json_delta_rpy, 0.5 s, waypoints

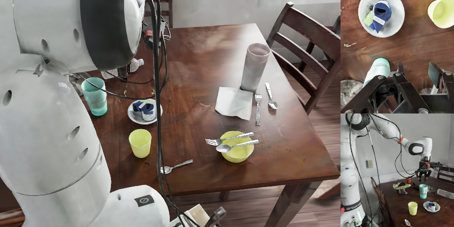R 485 -286 267, 6 11 -99, -79 61 2, 42. Camera -212 -9 876, 57 -37 -73, -54 -84 1

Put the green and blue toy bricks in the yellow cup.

{"arm": {"position": {"x": 49.5, "y": -81.0, "z": -110.8}, "rotation": {"roll": 2.8, "pitch": -3.0, "yaw": 36.9}}}
